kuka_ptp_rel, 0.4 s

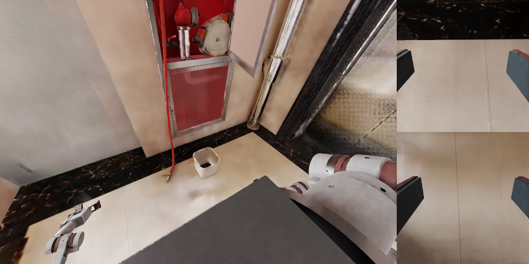R joints 52 -62 -75 -109 35 44 -2, 290 -507 300, 53 -2 -85, -5 -100 -1, 78. L joints -80 -87 102 -102 13 46 -18, 641 405 316, 73 2 -68, 0 -100 -2, 78. Torso joints 172. Base. Head -28 41. Camera 102 -27 1135, 66 -35 -66, -47 -88 0

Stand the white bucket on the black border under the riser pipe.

SET_base({forward 17.4, left 9.7, turn_left -0.02})
